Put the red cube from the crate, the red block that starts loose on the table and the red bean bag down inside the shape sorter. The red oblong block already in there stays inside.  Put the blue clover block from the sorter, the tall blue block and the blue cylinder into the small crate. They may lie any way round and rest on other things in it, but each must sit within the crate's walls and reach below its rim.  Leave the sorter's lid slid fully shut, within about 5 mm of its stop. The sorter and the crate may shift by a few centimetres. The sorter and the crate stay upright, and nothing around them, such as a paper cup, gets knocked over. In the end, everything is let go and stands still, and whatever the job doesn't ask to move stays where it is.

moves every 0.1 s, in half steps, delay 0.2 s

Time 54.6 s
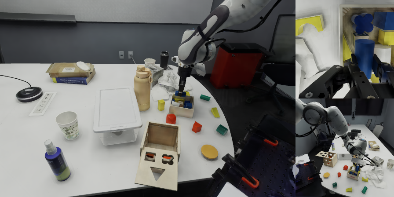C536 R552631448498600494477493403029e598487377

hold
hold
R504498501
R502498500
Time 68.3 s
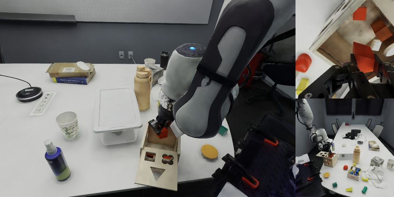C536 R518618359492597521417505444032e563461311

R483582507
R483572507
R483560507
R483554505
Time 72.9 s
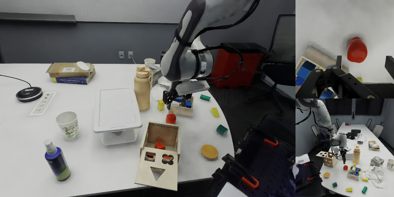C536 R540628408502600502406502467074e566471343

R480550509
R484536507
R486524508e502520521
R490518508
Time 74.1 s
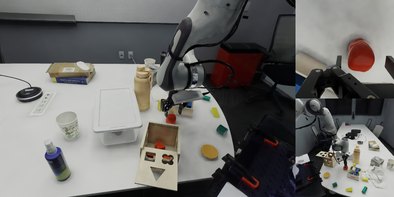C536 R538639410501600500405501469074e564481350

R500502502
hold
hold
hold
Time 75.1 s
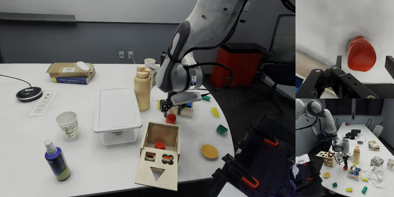C536 R537644411501600500405501469074e563485352

R498524500
R498512500
R496502501
R496498501
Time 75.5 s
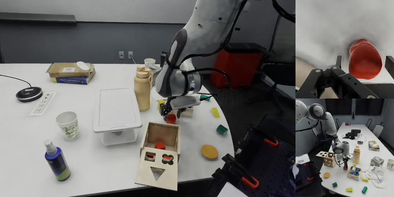C536 R537648411501600500405501470074e562489354

R496498501500504502460
R498498500500504502460
R500498500500502500460
R500498500500502500460
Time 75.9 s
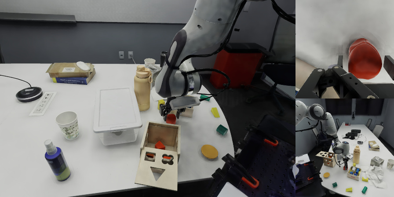C536 R537648412501600500404500471060e562489354

R500498498500500500460
R500498498500500500460
R500498498500500500460
R500498498500500500460
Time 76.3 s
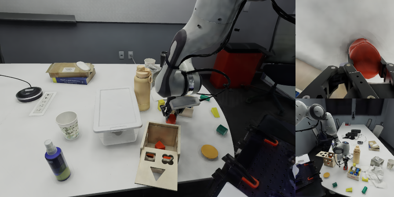C536 R537648412500600500404500471041e562489354

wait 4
R503472494
R508444489
R511396486
R513352482
R509324463
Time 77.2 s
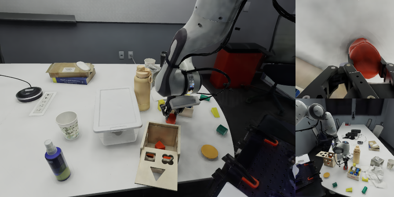C536 R537645412500600501404500471041e563485352

R504312442
R491334401500490498490
R483362369506482499490
R475396341510478500490
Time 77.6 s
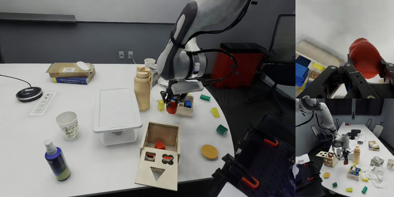C536 R534622411498600503405499470041e567470342

R470420334514476500490
R468432336516476503490
R465436341516476503490
R464436349515476505490
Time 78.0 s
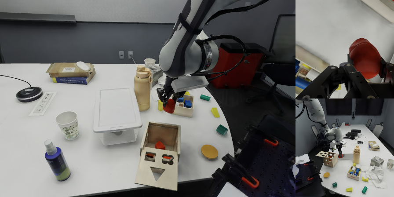C536 R526609388496600509409500459041e572457326

R461436355517474505490
R473460388513480504490
R486484418508488503490
R499506451504492503490
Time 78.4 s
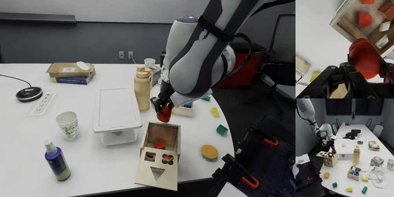C536 R518602366492598517415502447041e575452313

R503514474504496501490
R502518488
R501522494
R500522500
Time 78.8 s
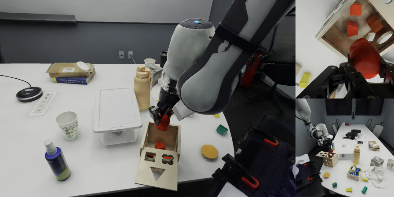C536 R517603359491598517417502444041e576451308

R501520504
R501514506
R499508506
R497504506
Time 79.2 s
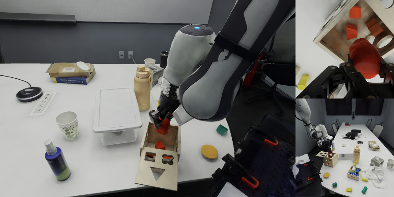C536 R517606358491598518418503443041e574452308

R497504506
R497504506
R497504506
R495502503
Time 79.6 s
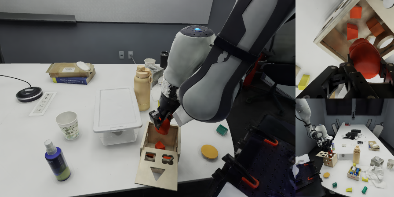C536 R518606358491598518417502444041e574452309

R496500501
hold
hold
hold
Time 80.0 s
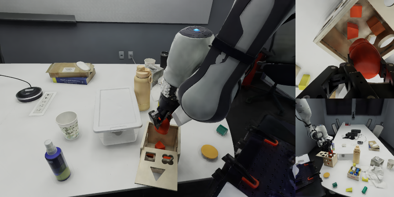C536 R517607359491598518417502444041e573453309

hold
R499520506510500500490
R495540515518502499490
R493564517521502498490
R493582517517502497490
R493590515513500498490
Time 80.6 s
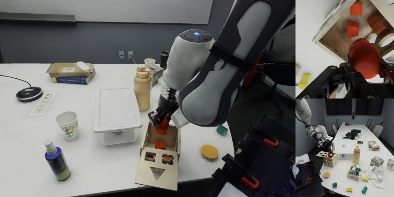C536 R517610359490597523417505445041e569456308

R493594515508500499490
R495584515
R495572515
R496558513
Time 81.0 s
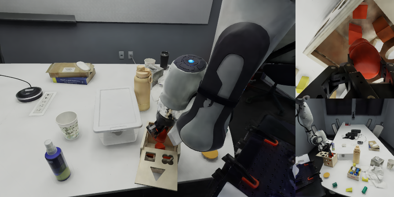C536 R516623360491596527417508445041e559466307

R494548509
R497540506
R500534502
R502522502
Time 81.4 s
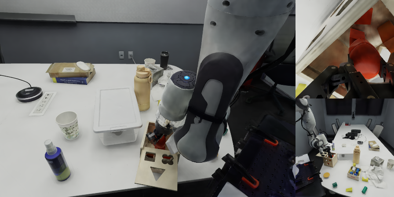C536 R516631361492596528417509445041e553473310

R501512504
R499504506
R499500506
R499498504
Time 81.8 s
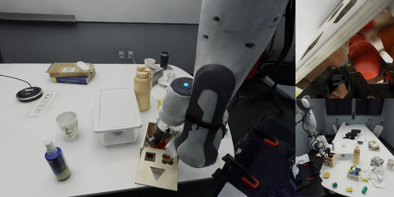C536 R517634360492596528417509445041e551476311

R499498504
R502498502500502500517
R502498502500500500517
R500498502500500500517
R500498500500500500510
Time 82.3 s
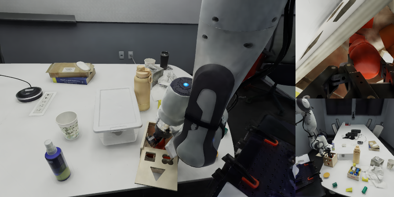C536 R516634361491596528416508446047e551476311

hold
hold
hold
hold
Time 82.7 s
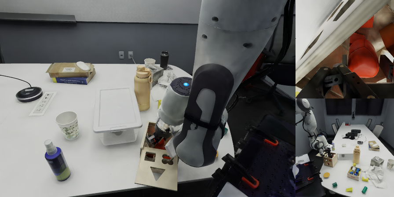C536 R516634361491596528416508446058e551476311

hold
hold
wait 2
R504482499
R507466497
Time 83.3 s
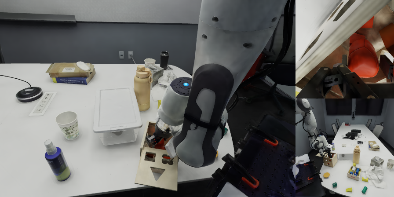C536 R516634361491596528416508446058e551476311

R507450495
R509436494
R512422492
R512416490
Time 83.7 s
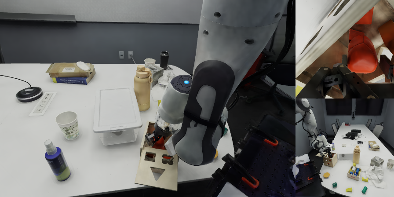C536 R515631362490595529416508446058e553473310

R515394474475498490500
R521378459454496482500
R523382459448496483500
R521392471452496485500
